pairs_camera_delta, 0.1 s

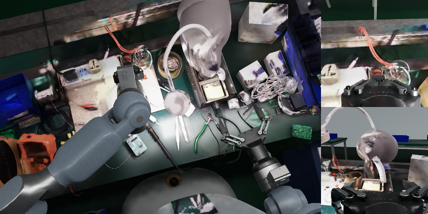R 211 2 963, -36 -84 40, 93 -37 6, 103. L -110 -148 1110, -12 -53 84, 98 -17 4, 0. Camera 1108, 0 -19 -98

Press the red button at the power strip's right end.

L: position x=-8 y=+9 z=-26 rotation rx=+0.1 ry=+0.3 rz=-0.8 grip=+18
